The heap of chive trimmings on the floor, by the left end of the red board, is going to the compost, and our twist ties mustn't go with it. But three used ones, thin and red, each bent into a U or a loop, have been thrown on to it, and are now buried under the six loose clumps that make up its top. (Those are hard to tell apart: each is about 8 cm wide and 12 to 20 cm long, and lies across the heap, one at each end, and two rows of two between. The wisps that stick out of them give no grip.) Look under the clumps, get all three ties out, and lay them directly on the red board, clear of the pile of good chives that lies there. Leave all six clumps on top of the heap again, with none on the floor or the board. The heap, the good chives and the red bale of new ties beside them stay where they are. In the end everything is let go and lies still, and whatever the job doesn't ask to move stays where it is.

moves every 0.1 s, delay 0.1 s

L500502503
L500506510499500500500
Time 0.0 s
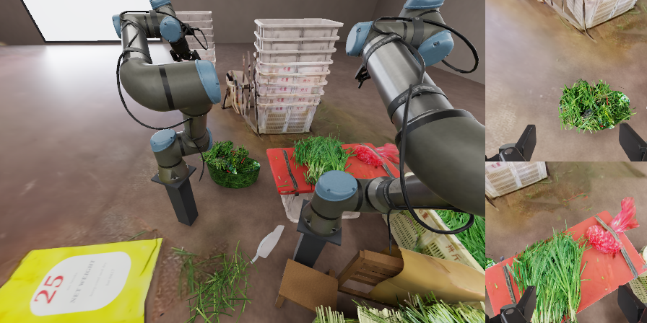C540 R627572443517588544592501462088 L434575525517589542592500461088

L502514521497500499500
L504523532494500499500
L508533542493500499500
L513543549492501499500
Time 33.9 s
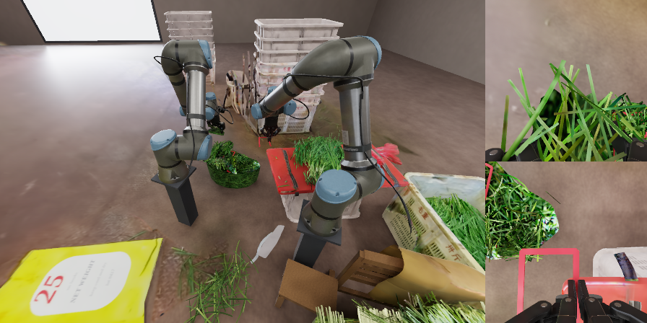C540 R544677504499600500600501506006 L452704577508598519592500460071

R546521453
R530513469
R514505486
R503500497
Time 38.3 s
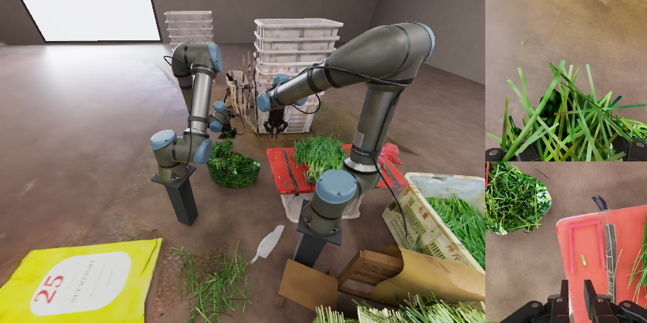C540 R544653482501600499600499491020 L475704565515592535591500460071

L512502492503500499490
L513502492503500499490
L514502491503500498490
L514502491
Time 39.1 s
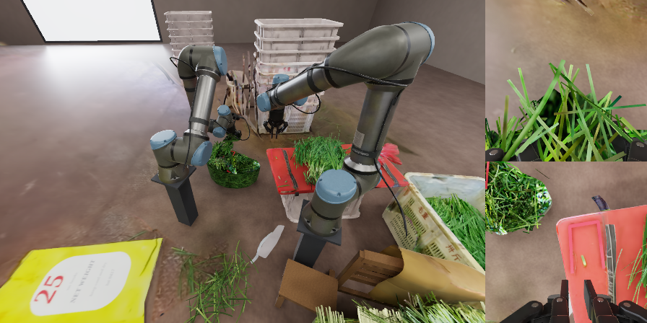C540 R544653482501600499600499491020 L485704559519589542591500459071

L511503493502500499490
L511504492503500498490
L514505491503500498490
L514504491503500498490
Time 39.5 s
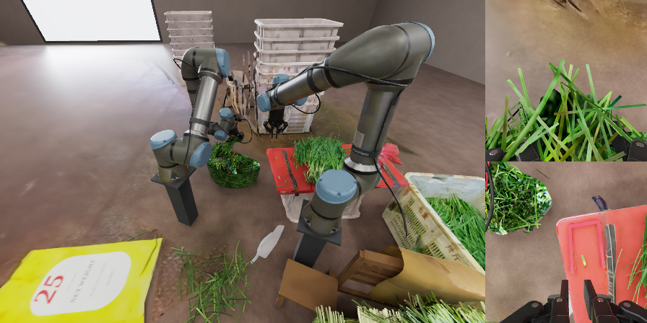C540 R544653482501600499600499491020 L489705557520587545591500459071

L514504492503500499490
L513504492504500499490
L514505491503500499490
L510504493503499499490
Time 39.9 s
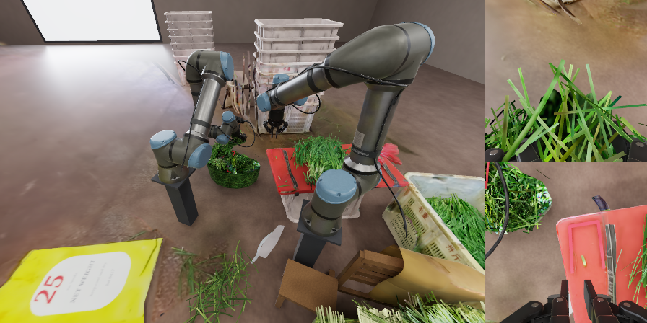C540 R544653482501600499600499491020 L495706554522584549591500459071

L507508495
L504513497
L505517497501500499490
L505517497
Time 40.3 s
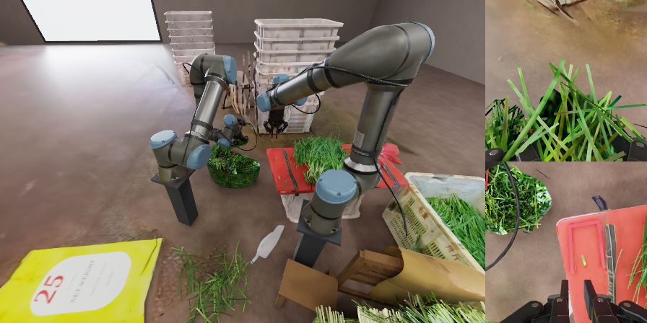C540 R544653482501600499600499491020 L497709552522583551592500460071

L504517498
L504516498501500500490
L504516498
L503512498
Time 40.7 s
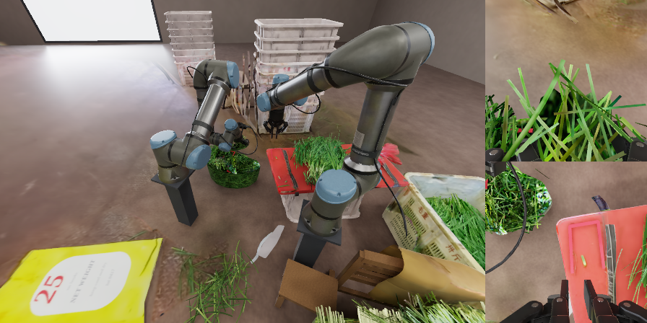C540 R544653482501600499600499491020 L499715551523582552592500460071

L502513499501500499490
L500514499
L500517499
L499517500
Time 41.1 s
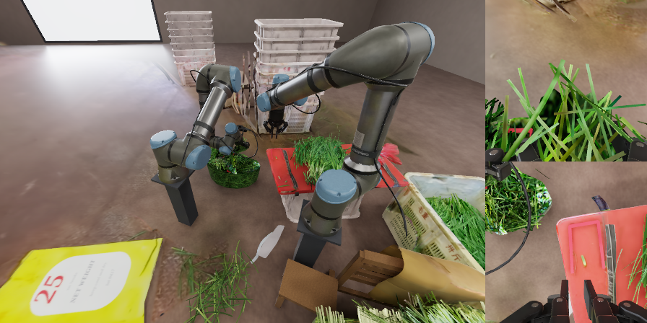C540 R544653482501600499600499491020 L500720551523581553591500460071

L500517501
L500516501501500500490
L500514500
L499513499
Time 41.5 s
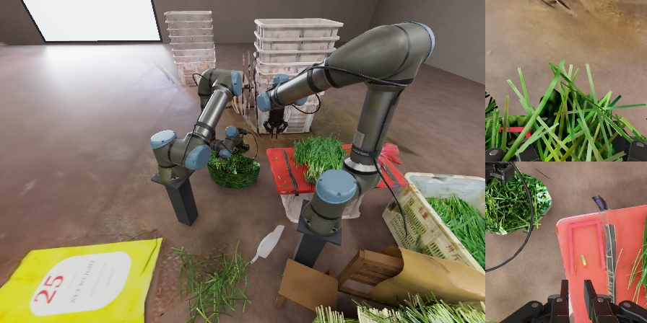C540 R544653482501600499600499491020 L500725551524581554591500460071

L500511499
L500510500
L500509500501500499490
L499509500
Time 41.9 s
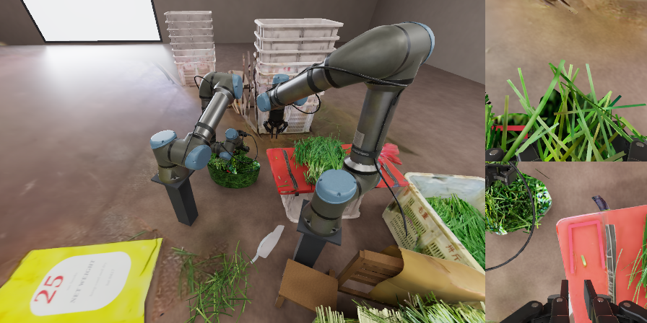C540 R544653482501600499600499491020 L500729551524581554591500460071

L499508500
L500507500
L500507500
L500507500
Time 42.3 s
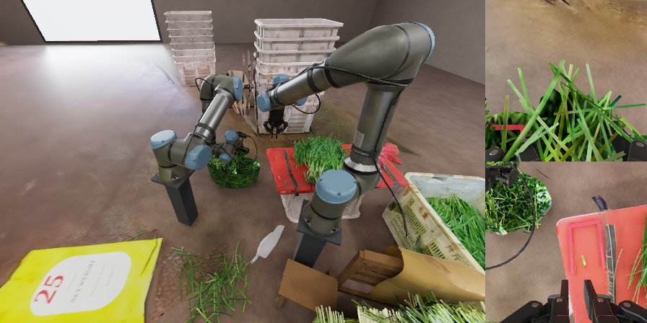C540 R544653482501600499600499491020 L500731551524580555591500460071

L500506500
L500505500
L499505500
L499504500
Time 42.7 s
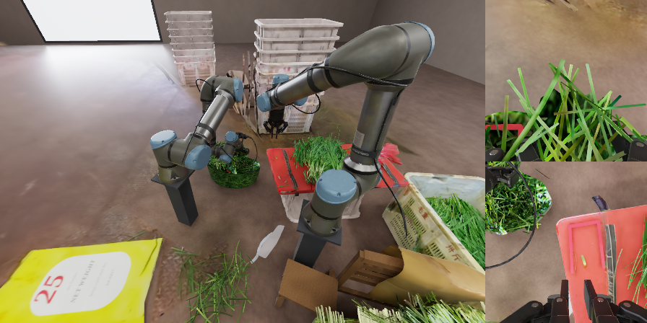C540 R544653482501600499600499491020 L500733551524580555591500460071

L499504499
L500504500
L500504500
L500504500
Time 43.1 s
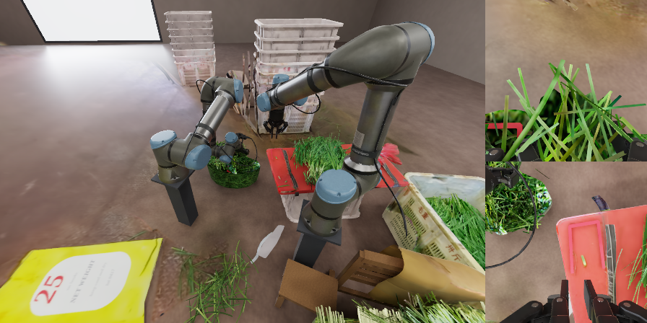C540 R544653482501600499600499491020 L499734551524580555591500460071

L500504499
L500504499
L500503500
L499503500
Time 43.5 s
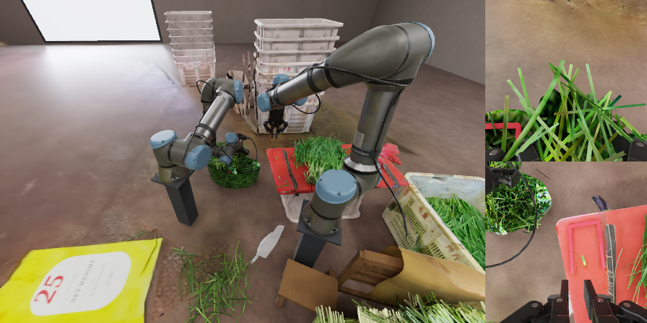C540 R544653482501600499600499491020 L500735551524580555591500460071

L500503500
L499504499
L500504500
L500503499
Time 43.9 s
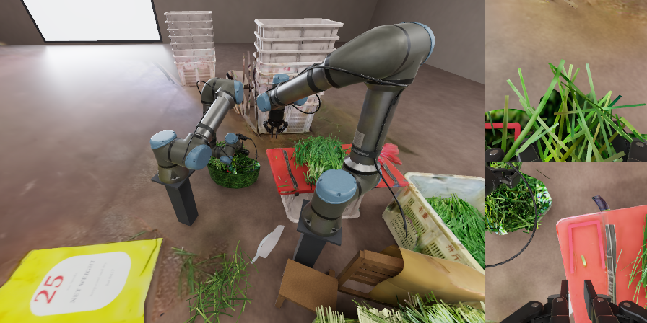C540 R544653482501600499600499491020 L500736551524580555591500460071

L500502500
hold
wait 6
L499501499501500500514
L499501499501500500513
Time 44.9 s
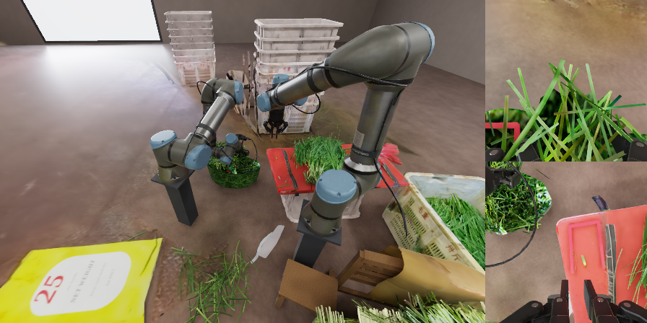C540 R544653482501600499600499491020 L500736551524580555591500460071

L498488497500500500513
L498474496500500500506
L495461488497500501500
L492460483495500502500
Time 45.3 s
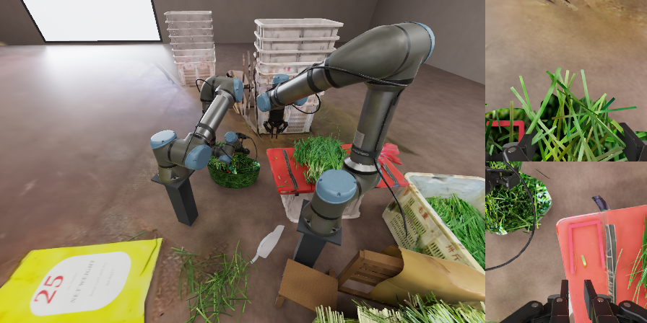C540 R544653482501600499600499491020 L499731549524580555591500460084

L491471481492500503500
L492483485492500503500
L494492487492499504500
L494492486492499504500
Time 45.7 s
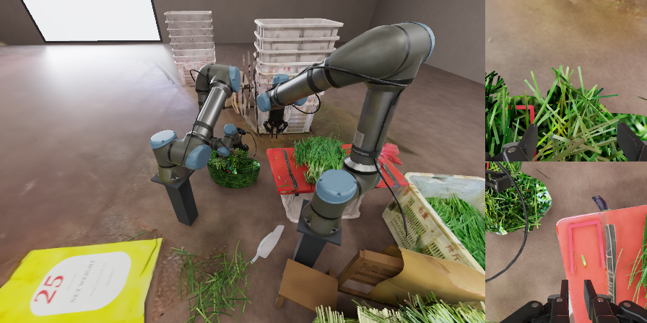C540 R544653482501600499600499491020 L496722543521586547592500460084

L496494491494499503500
L495495490494500502500
L495495489494500502500
L494494486492500503500
